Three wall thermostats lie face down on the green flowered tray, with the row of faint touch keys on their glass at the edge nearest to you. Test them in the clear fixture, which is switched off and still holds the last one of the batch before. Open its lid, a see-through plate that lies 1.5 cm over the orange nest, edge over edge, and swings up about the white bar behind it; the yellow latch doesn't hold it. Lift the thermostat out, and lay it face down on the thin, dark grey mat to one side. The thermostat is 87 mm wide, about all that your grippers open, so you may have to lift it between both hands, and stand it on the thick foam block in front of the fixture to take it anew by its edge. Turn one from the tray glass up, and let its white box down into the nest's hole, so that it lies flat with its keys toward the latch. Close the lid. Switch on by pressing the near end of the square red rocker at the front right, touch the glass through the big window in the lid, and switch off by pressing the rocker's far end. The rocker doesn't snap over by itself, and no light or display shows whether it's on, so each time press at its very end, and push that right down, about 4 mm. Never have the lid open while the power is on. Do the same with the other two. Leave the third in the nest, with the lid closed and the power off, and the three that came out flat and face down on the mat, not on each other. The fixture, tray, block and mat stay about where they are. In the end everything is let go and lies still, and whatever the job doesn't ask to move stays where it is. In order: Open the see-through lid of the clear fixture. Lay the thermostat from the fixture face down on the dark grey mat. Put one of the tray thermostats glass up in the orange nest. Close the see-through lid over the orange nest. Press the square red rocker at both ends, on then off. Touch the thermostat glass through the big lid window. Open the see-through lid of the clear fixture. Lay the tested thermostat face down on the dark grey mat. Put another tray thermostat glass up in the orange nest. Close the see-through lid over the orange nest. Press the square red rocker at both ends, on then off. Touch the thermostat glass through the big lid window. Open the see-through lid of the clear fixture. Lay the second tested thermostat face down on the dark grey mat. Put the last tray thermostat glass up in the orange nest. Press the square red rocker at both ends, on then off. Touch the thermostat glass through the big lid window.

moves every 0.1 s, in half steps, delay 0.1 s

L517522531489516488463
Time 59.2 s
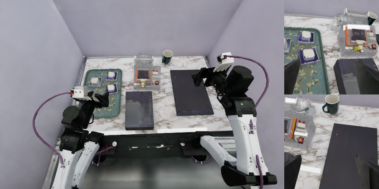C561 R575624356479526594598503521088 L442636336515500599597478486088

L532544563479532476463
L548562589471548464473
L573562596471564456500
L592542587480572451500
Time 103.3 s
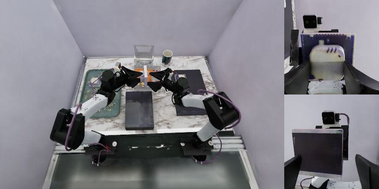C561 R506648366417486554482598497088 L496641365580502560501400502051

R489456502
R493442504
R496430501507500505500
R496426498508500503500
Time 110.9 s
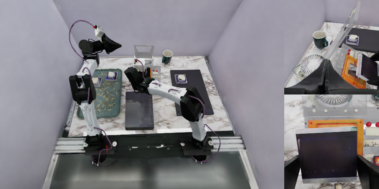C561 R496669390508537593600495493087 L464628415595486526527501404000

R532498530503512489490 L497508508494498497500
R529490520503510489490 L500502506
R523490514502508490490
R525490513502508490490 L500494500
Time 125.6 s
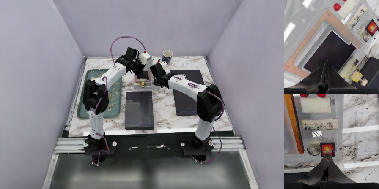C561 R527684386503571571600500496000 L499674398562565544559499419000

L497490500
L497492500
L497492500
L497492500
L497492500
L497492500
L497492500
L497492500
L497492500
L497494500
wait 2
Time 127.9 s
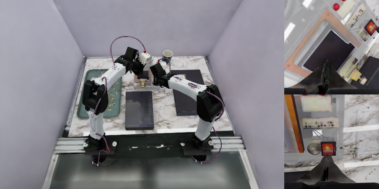C561 R527685385503572570600500496000 L499673397562565544559499419000

R500572497485500492500
R499560499488500492500
R500550500490500495500
R500526503494500497500
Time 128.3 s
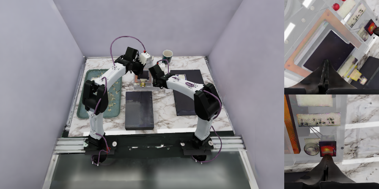C561 R527689385504574568600498497000 L499673397562565544559499419000

R501506504499500499500
R501480504504500502500
R503456506508502506500
R503454506508502506500
R501456507508502506500
R499468514506500503500
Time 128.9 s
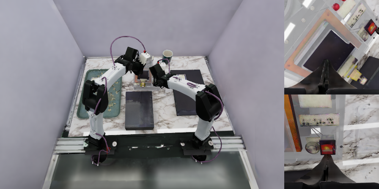C561 R527685384503572569600500497000 L499673397562565544559499419000

R500484521
R499488525
R494484532
R495488537
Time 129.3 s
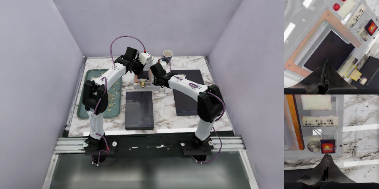C561 R527682385502571570600500497000 L499672397561565545559499419000

R498496534501498499500
R503508527
R506514522
R506514522
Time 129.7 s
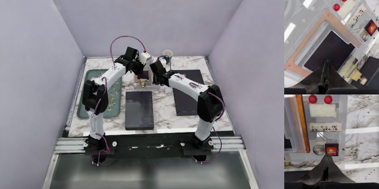C561 R526680386501570571600501498000 L499672397561565545559499419000

R506512522
R506512522
R505512520
R502506511
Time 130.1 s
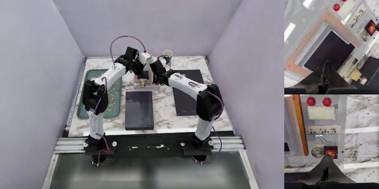C561 R527682389502571570600500497000 L499672397561565545559499419000

R498498504
R496494501
R497494503
R499494501
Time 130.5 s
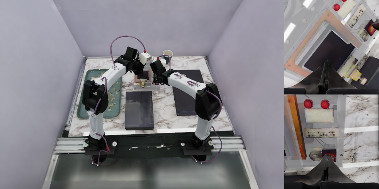C561 R527682389502571570600499498000 L499672397561565545559499419000

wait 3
L500508500
L500514500497500500500
L500516500496500501500
L500522500
L501528499494500503500
L501532499494500503500
L500538500493500504500
L500544500491500505500
L500546500490500504500
L500552500490500504500
L500554500488500505500
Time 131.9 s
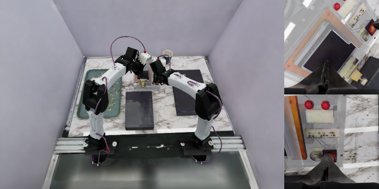C561 R527682389502571570600500498000 L499674398561566544559499419000

L501552499490500504500
L501552499488500505500
L500552500488500505500
L499552499490500504500
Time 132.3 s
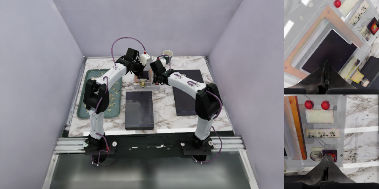C561 R527682389502571570600500498000 L499676398561567543559498419000

L499552499490500504500
L500554497488500505500
L500558497488500505500
L500564497487500506500
L500570497487500506500
L500500500500500500500
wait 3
R499508501 L500476497501500499500
R499518501497500500500 L500448497504500499500
R499530501496500498500 L492434491499498490540
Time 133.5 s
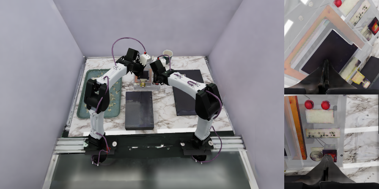C561 R527682389502571570600500498000 L499675398561567543559498419000

R500542500493500495500 L484430485494496481540
R501552499490500492500 L466450471479492465540
R501564499488500492500 L455466465467492449512
R503576497486500491500 L448486458457490437509
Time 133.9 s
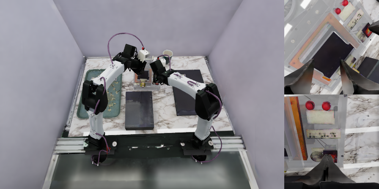C561 R526683389502571570600499498000 L495667397566562544562489422047

R503578497485500489500 L454498455453492430500
R503564497488500492500 L466496453453496424500
R504556496488500492500 L473486455456498421500
R503532494493500495500 L473474455460498420500
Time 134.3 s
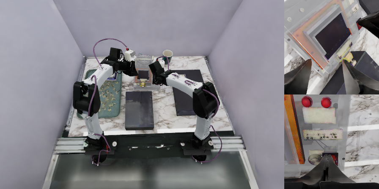C561 R526687390503573569600498498000 L484671393578549538561453436050

R503508494496500498500 L470466457463498420500
R503484494501500501500 L468462456463498420500
R503460494505500506500 L465460459463500420500
R503460494504500504500 L464470466468502426500
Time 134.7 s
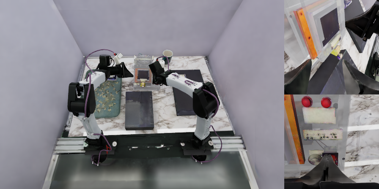C561 R526686390503572569600498498000 L477671389588527538543423454050

R503466494 L460480471472502433500
R519472488 L474514492481506452500
R533476483 L486556505486510470500
R531482483 L521564505491510484500
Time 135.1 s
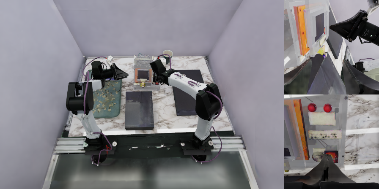C561 R527680390501570571600501498000 L471670390592506540522410463050

R528488486 L547552501495508491500
R518506487494500497500 L563524495499506496500
R514524485492500494500 L573510494
R512528484492500494500 L550514498
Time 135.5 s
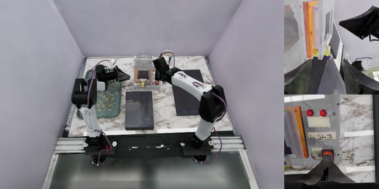C561 R528675390500568573600503497000 L478675389594504535518409463050

R514528485492500494500 L524516503
R512524486492500494500 L505518506
R507512493494500497500 L500520506
R503504497 L500520503
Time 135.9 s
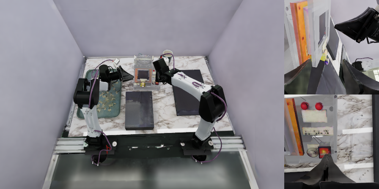C561 R530678388501571571600501497000 L481674389594503535518409462050

L500520503
L500518503
L500516500
L500510500
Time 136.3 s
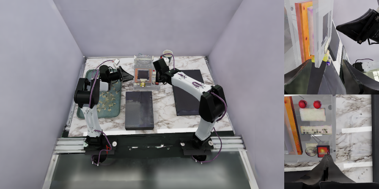C561 R530678388502571570600500497000 L481676390593504536518408464050

hold
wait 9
R524482470 L508502500
R550462442 L517502504500496500500
R556446428499498517540 L525502501
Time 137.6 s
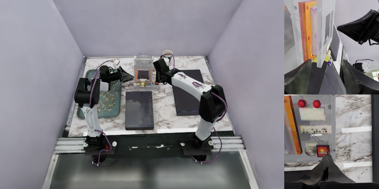C561 R532679385502572569600500497000 L481677390593504537518408465050

R550426433501496534540 L533500500
R526426455500492554540 L533496497
R506446465495488566538 L529494496
R488464468489486574535 L519478491497498500500
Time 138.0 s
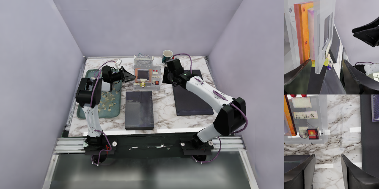C561 R542666377488570571598519498054 L486677390593504537518408464050

R476466470489484583522 L514462485
R469454471491482589500 L511436477484500501500
R466438474495482590500 L511404471473502500500
R464426475498482593500 L513374472467500500500
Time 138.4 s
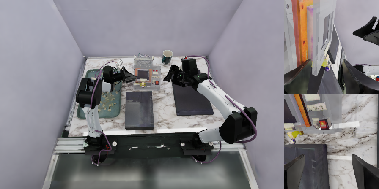C561 R544663373462566565585552497076 L487675389592508538519406472051

R464422475499480592500 L512360478465498500500
R466422474499480592500 L512352492466492498500
R470420473499478592500 L513350502465488497500
R472416472501478594500 L509354513465484497500
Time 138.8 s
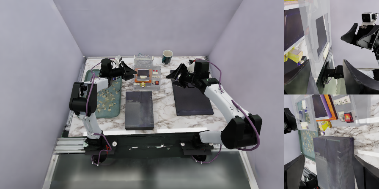C561 R542657370437547562557582496076 L487659387591514538520402490051

R476410470502478592500 L509356522465482497500
R480406469504478594500 L507358532468480497500
R483400469505478592500 L505362539468480497500
R486412475509482567500 L505370547469480496500
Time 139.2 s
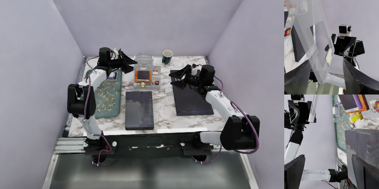C561 R541650367421519559518598493076 L488642394588521543519402509051

R488430481512484543500 L503384554465480494500
R491450487512488522500 L504420553462484494500
R495474491508492512500 L503446548461486492500
R495494494501494507500 L501460540465488494500
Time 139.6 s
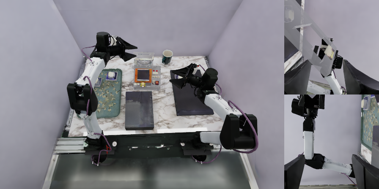C561 R540641365417502555502600499076 L488627404584524548515404522051

R496502496 L500464535471490494500
R497506497 L482470527478492496500
R499506499 L466474519483492496500
L437482505490496498500
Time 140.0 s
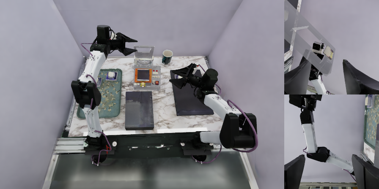C561 R539641365416500554499600498076 L488623410583528548512406533051

L411484497494498500500
L404496471
L417508443
L456528413511512509537
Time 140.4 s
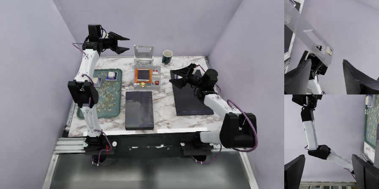C561 R539641365416500554499600499076 L472627412580531552509409541051

L486516392529516520537
L511498399558520537527
L517492415574522549500
L522506435582520561500
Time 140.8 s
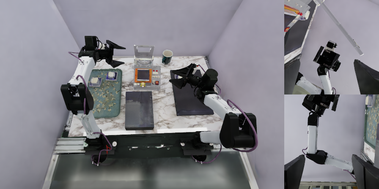C561 R539641365416500554499600499076 L470636398578537550522408533088

L521528446579518566500
L514542453577514571500
L509544457577514571500
L508538464578512572500
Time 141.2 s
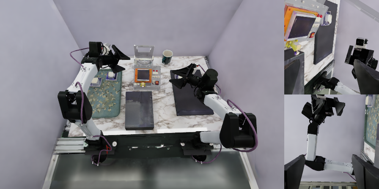C561 R539641365416500554499600499076 L474647390571545555551414505088

L510532469578510572500
L522530486573500575500
L530530500565490576500
L543530521557476575500
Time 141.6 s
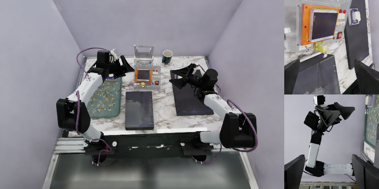C561 R539641365416500554499600498076 L479658383558551564576438480088

L545532535551464575500
L539528546545458567500
L533534554538458560500
L519538563525464542500
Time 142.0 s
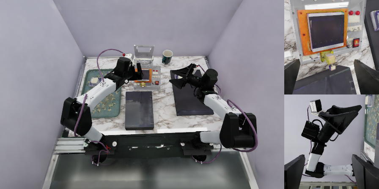C561 R539641365416500554499600498076 L491666385534553578593470479088

L516520569521474527500
L525494572522482510500
L536480570521490503500
L534472550518494500500
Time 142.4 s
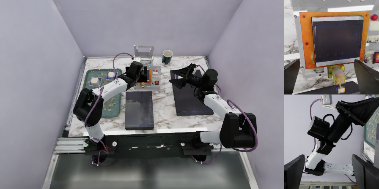C561 R539641365416500554499600498076 L494676393519554582598483488088

L525468531514498498500
L512464516513498496500
L508460515513498496500
L506460513511498498500
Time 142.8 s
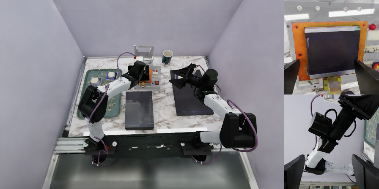C561 R539641365416500554499600498076 L496677396519553583598483488088

L508462512511498498500
L507466510510500496500
L505474506507500499500
L503484500
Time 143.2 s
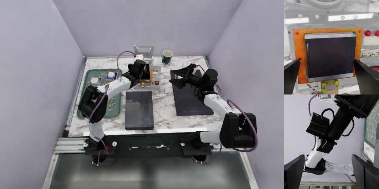C561 R539641365416500554499600498076 L497674397519550585598483489088

L501488499
L500492497
L499496499
L497496497
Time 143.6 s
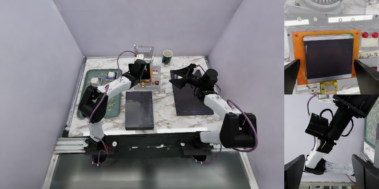C561 R539641365416500554499600498076 L497673397518549585598483488088

L497496497
L499496499
L499496499
L497496497
L499496499
L499496499
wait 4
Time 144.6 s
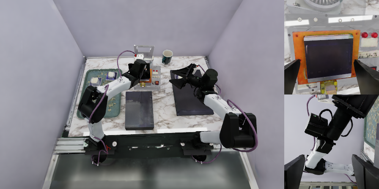C561 R539641365416500554499600498076 L497672397518549585598483488088

hold
L500510500
L500518500497500500500
L500518500
L501524501496500501500
L503530503
L503532503
L505532509497500500500
L509532513499500499500
L511530515
L511530515
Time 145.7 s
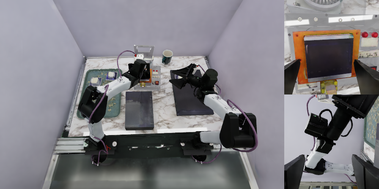C561 R539641365416500554499600498076 L497672397518549585598483488088

L509532513
L508536512
L509538510
L507534507
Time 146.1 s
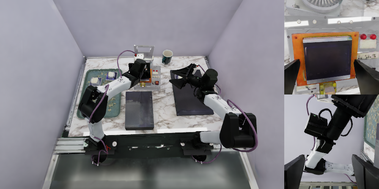C561 R539641365416500554499600498076 L498674398519548586598483488088

L504522504
L501504501
L501496501
hold
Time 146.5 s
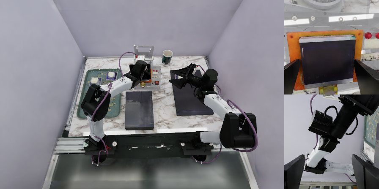C561 R539641365416500554499600498076 L499676399518549585598484488088

hold
hold
hold
L509498495500506497500
L516498494500510494500
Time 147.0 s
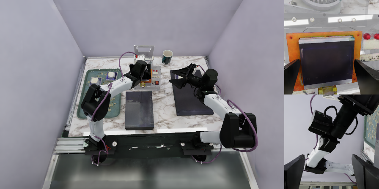C561 R539641365416500554499600498076 L499676399519549585598483488088

L520496493499512493500
L516498494500510494500
L522496491500512492500
L527494489499516490500
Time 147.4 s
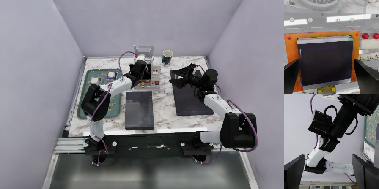C561 R539641365416500554499600498076 L499676399520549585597482487088

L533494489499518490500
L539492486499520487500
L536492486501520489500
L536492486501518489500
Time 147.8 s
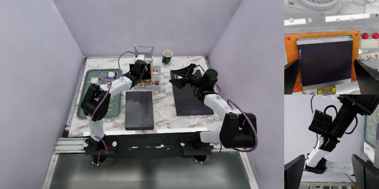C561 R539641365416500554499600498076 L499676399522549584597481486088

L536492486501518489500
L536492486501518489500
L536492486501518489500
L538492485501518489500
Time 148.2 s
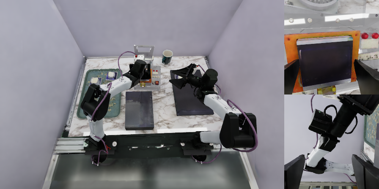C561 R539641365416500554499600498076 L499676399522549584597481486088

L536492486502516490500
L536492486502516490500
L532506485502510496500
L528518483503502500500
L525528483503494506500
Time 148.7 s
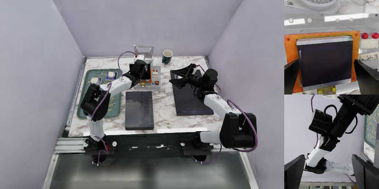C561 R539641365416500554499600498076 L499676400522549584597481485088

L521538481501490510500
L521540484499488517500
L521544484497490521500
L521546484495490524500
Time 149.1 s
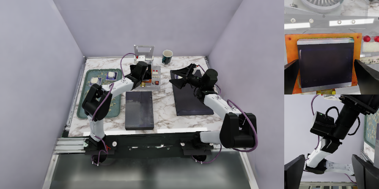C561 R539641365416500554499600498076 L499677400514545588599486492088

L521550484492492526500
L518550484490494528500
L516550482487494528500
L509548483486498523500
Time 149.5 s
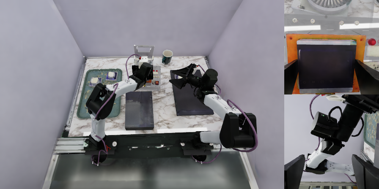C561 R539641365416500554499600498076 L500678401503544590600496498088

L504544483486500521500
L499536484488502516500
L498530486488500516500
L496520487486500518500
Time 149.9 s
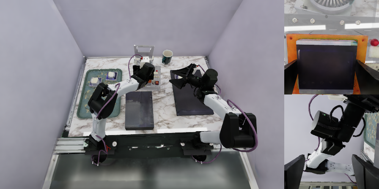C561 R539641365416500554499600498076 L500679401501545589600499499088

L495510491488498519500
L496510490489498518480
L495510491492498515480
L496512490494500514482
